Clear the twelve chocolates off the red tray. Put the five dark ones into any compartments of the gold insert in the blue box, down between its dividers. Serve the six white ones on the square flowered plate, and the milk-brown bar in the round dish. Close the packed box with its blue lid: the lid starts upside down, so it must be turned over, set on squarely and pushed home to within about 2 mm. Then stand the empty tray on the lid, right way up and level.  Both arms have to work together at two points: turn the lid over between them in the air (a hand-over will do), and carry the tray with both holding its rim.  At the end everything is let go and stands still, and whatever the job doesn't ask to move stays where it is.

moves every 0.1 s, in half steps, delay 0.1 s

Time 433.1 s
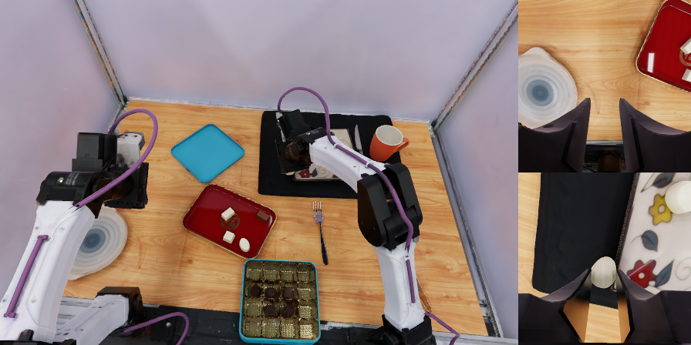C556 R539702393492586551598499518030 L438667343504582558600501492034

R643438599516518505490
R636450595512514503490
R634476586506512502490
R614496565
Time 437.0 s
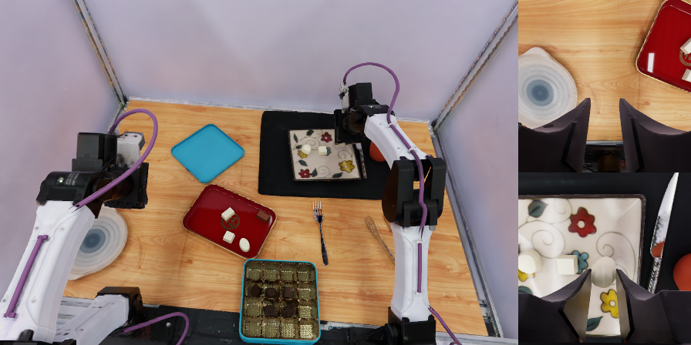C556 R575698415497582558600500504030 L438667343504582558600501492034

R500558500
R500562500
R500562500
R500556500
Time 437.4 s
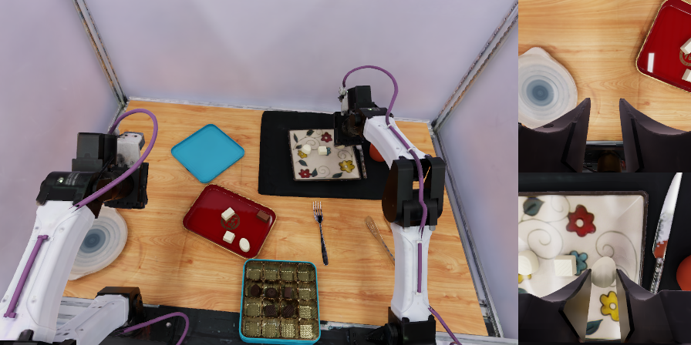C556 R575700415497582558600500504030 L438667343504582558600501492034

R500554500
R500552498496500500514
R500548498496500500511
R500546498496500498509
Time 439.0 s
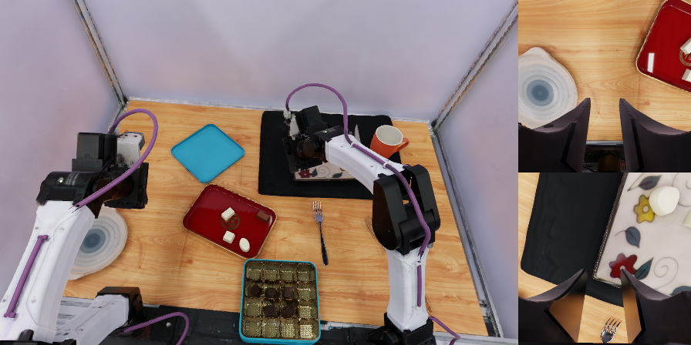C556 R532699385479585549592500538048 L438667343504582558600501492034

R356468413508474505500
R356466413508474505507
R360470411506476504507
R364474411506476504505
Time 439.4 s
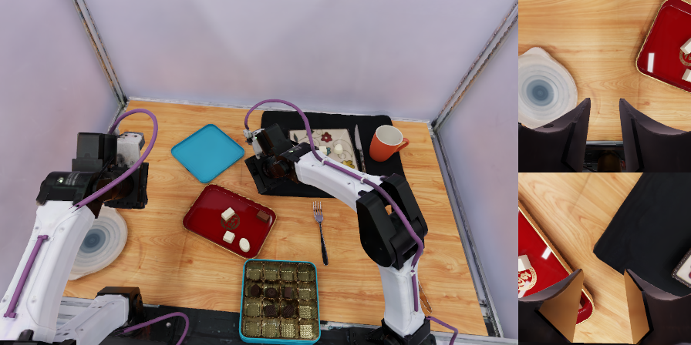C556 R508698370469584544583501556055 L438667343504582558600501492034

R364476415506478504500
R390494437506484504500
R419518459504490502500
R465540484
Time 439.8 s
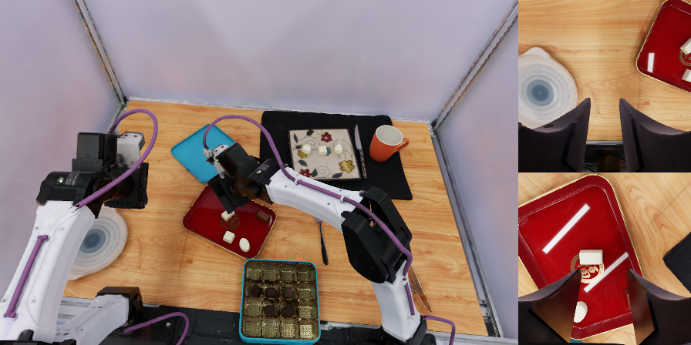C556 R487695355459582541573502569056 L438667343504582558600501492034

R490544505500506496500
R503526518502510498500
R503512518502508500500
R505508516502508500500
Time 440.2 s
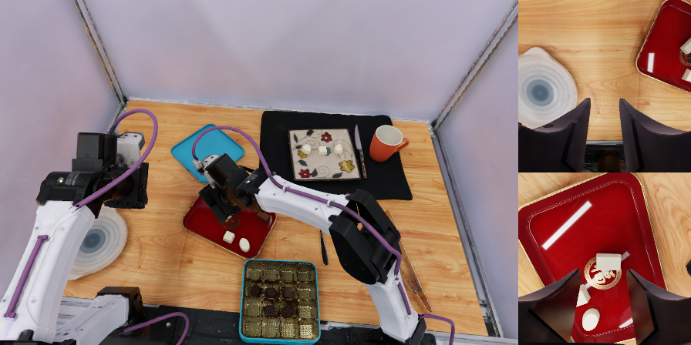C556 R485699354460582540572501569056 L438667343504582558600501492034

R507510514502508498500
R507510512502508498500
R507510512502508498500
R507510512500506498500
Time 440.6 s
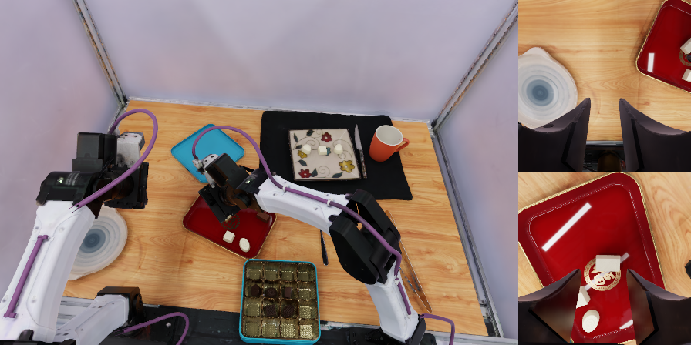C556 R485700354460582541573501568056 L438667343504582558600501492034

R507508508
R504504506
R502498506
R502494504
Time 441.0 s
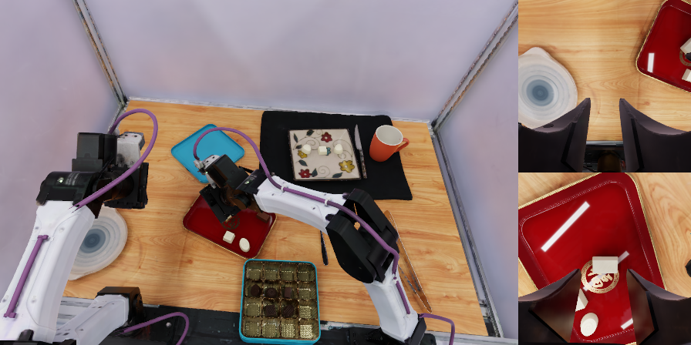C556 R486701355462583542574500567056 L438667343504582558600501492034

R500494502
R498494500
R498494500
R498494500
R498496500
R498496500
hold
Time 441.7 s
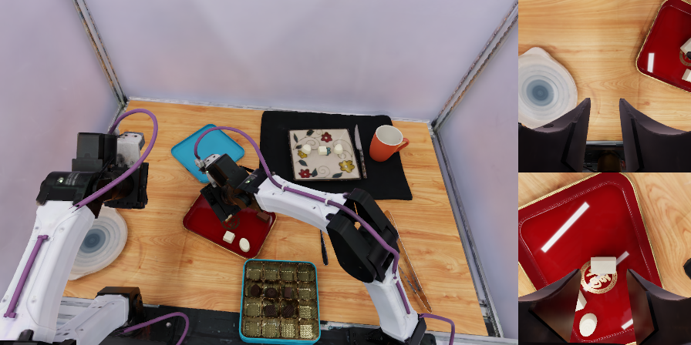C556 R486701355462582542574500567056 L438667343504582558600501492034

hold
hold
R496510502502500502500
R492522505504500504500
R492532505
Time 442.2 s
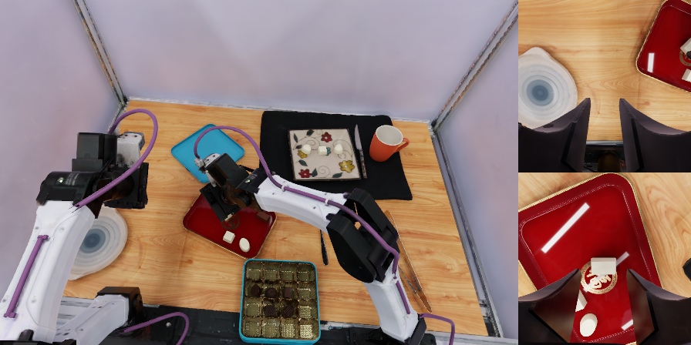C556 R486701356461582542574501567056 L438667343504582558600501492034

R494542502
R500552498
R502552496
R507546491498500496500
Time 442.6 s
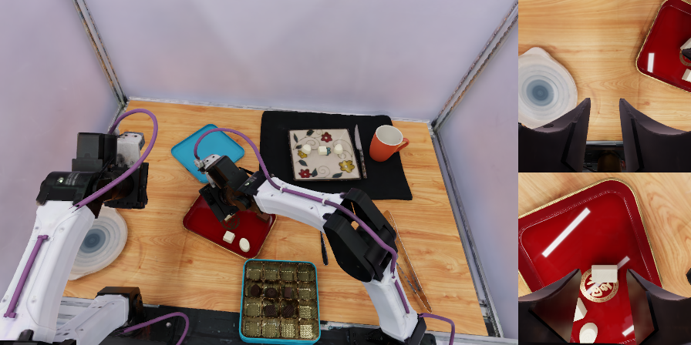C556 R484704357460581543574501567056 L438667343504582558600501492034

R511540489496500496500
R511532489
R509528491
R507526491
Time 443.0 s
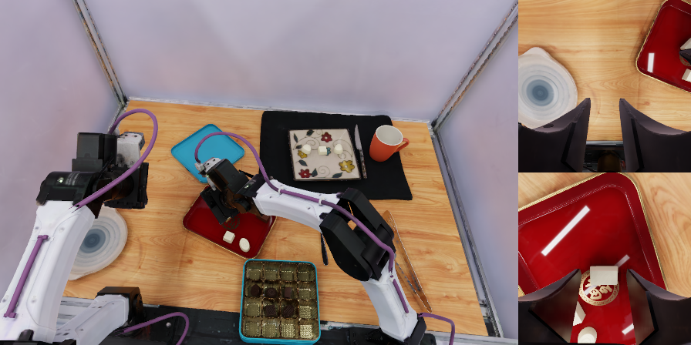C556 R485706356461581543574501567056 L438667343504582558600501492034

R507526491
R507526491
R505522492
R502514496
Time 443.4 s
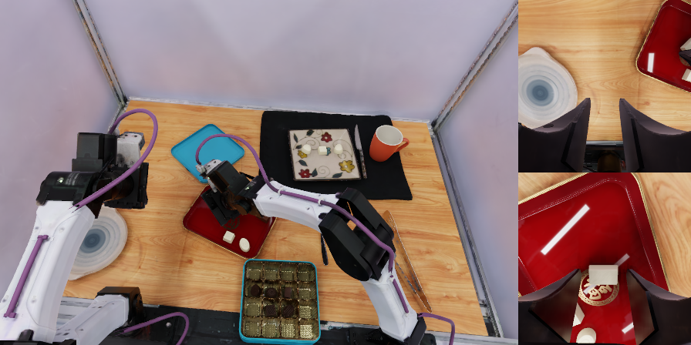C556 R486709355462582542574501567056 L438667343504582558600501492034

hold
hold
hold
hold
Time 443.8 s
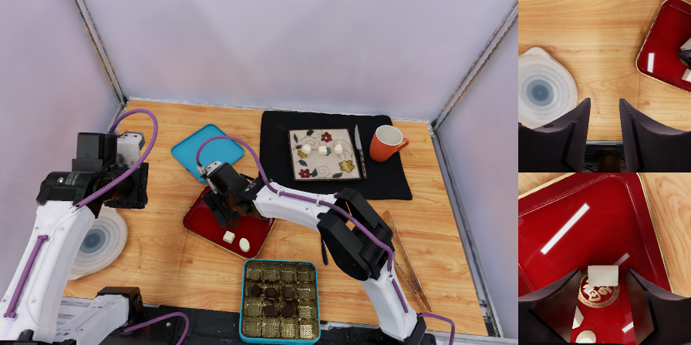C556 R486709356461582542575501567056 L438667343504582558600501492034

R500500498500498500467
R500500498500498498467
R500500498500498498475
R500500498500498498489
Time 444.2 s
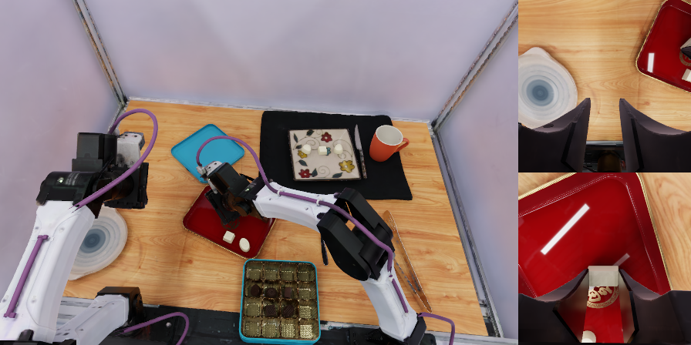C556 R486709356461582543575501567035 L438667343504582558600501492034

R500500498500500498489
R500500498500498498489
R504462500500500498490
R508424501
R546404529500514500490
R580386559502528502490
R624400590504544504490
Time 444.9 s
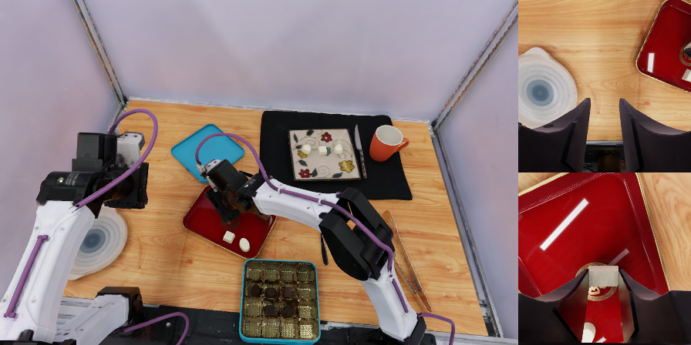C556 R489706357465584541576500565035 L438667343504582558600501492034

R652412612506556506490
R660432620508560505490
R662452612508560503490
R659464602506558502490
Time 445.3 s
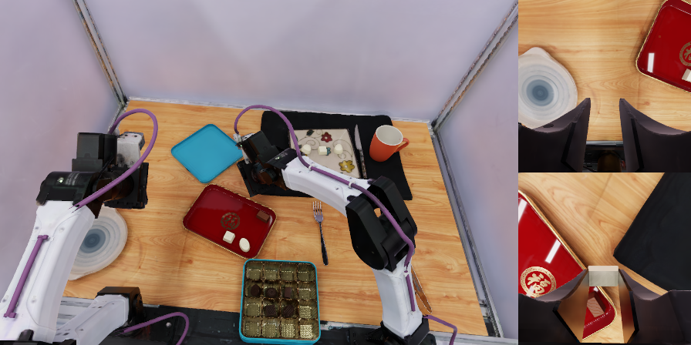C556 R513699375477584550591501541035 L438667343504582558600501492034

R657468598506558502490
R651470596506552502490
R645472599506548500490
R620480590506534500490
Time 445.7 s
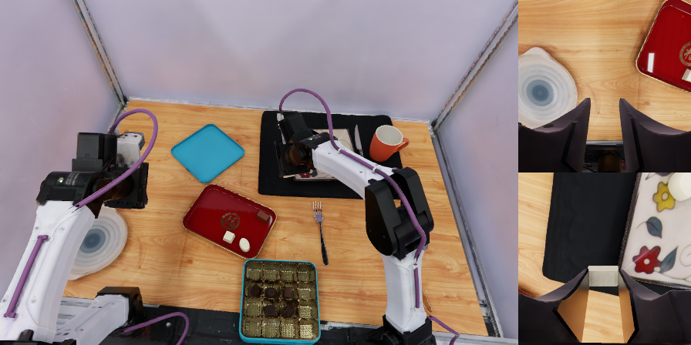C556 R537697390491583555599501515035 L438667343504582558600501492034

R599494574504524498490
R561506538502512498490
R527506518
R505494510
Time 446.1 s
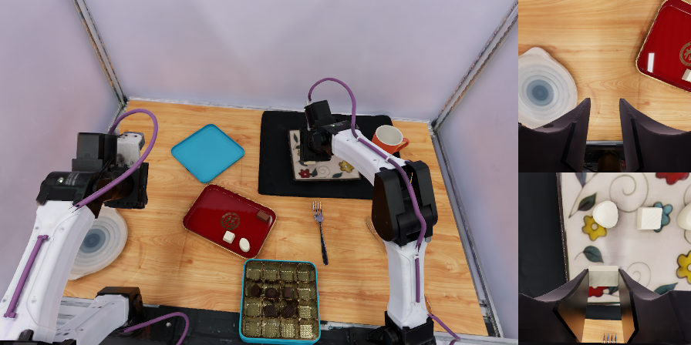C556 R550700398498583556600501503035 L438667343504582558600501492034

R499490508
R496490506
R496490506
R497490508
R497490508
R496490506
R496490506
R498492506
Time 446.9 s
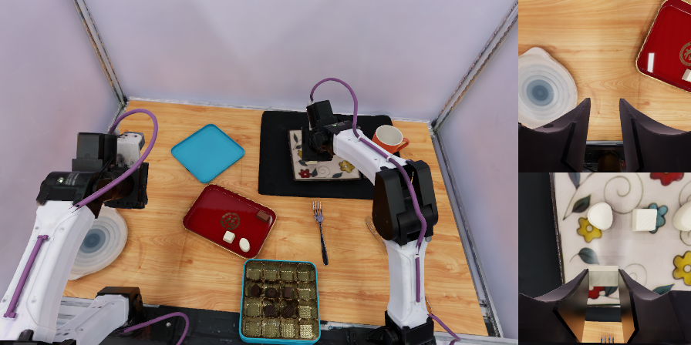C556 R550699399498583556600501503035 L438667343504582558600501492034

R498492504
R498492502
R498494502
R498494502
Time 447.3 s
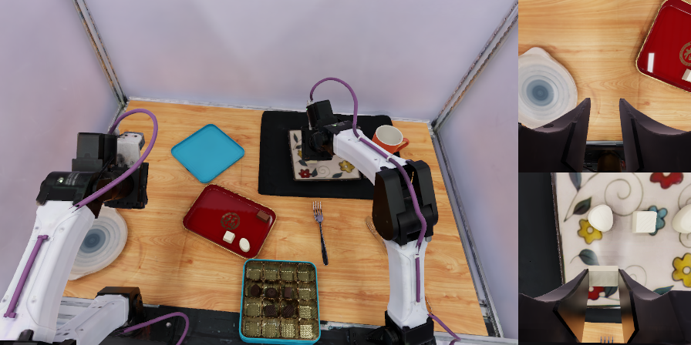C556 R550699399498582557600500504035 L438667343504582558600501492034

R500494502
R500494502
R500494502
R500494502
R500494502
R500494502
R500494502
R500494502
R500510500
R500526500
R500538500
R502550496
R503556490494500498490
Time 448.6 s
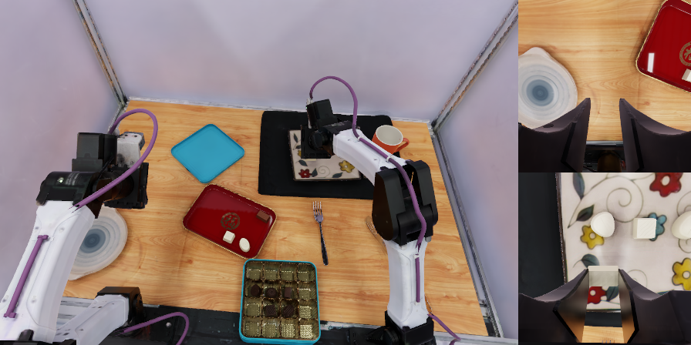C556 R549699401497580560600501504035 L438667343504582558600501492034

R503558488492500499490
R503554488492500499490
R505554484492500499490
R505550482490500499514
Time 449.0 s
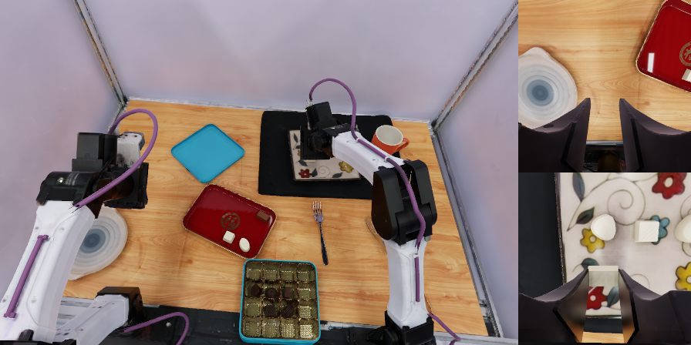C556 R549701401497580560600501504035 L438667343504582558600501492034

R505546484490500499511
R505540486492500499509
R505540486492500499500
R499506478492498499500
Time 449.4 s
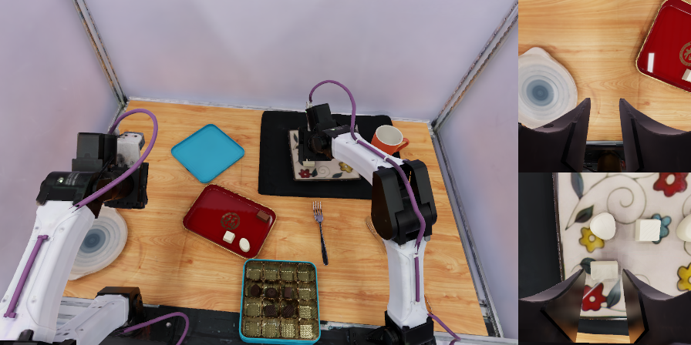C556 R549702401497580560600501504045 L438667343504582558600501492034

R492472470490494497500
R458448441492476497500
R424428413494460498500
R390428387500444500500
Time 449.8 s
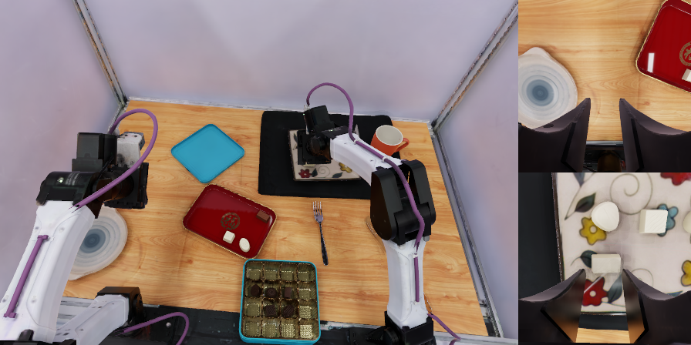C556 R546702396496583556600498510045 L438667343504582558600501492034

R371434368500434504500
R367454362500430504500
R369472370500430504500
R374480374500430506500
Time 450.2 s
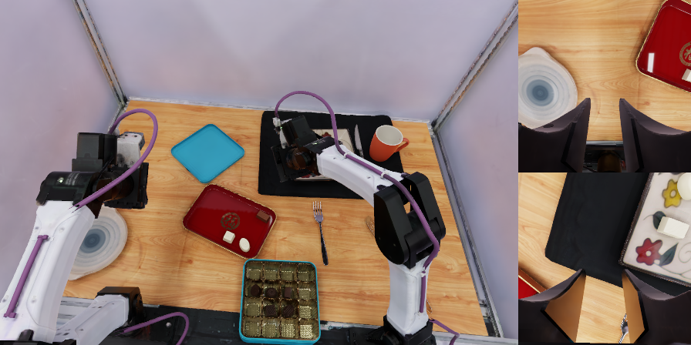C556 R526696376478583551591498541045 L438667343504582558600501492034

R374478374502430506500
R372470376503430508491
R370466374503430510491
R372468376503430510493
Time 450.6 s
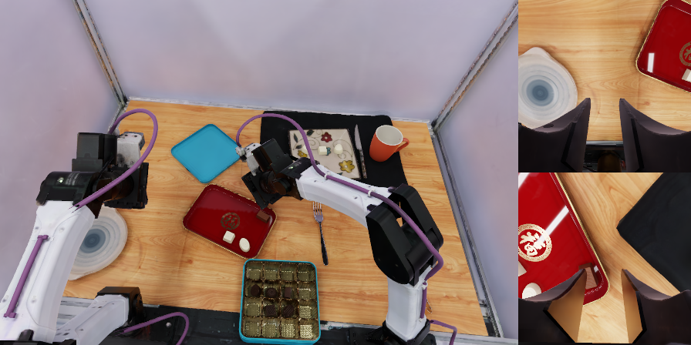C556 R507697357463584540572498570036 L438667343504582558600501492034

R378474374501430510500
R405492398501444508506
R427508425501456508506
R459514461501474508505
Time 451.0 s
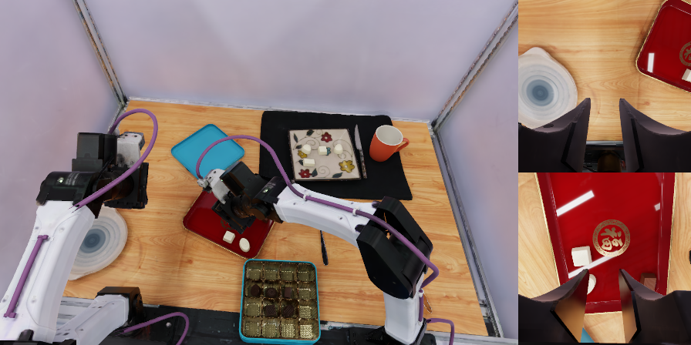C556 R490696340451583528548498588041 L438667343504582558600501492034

R481524481498486506500
R497526492496492502500
R500520494494494500500
R500512494494494500500
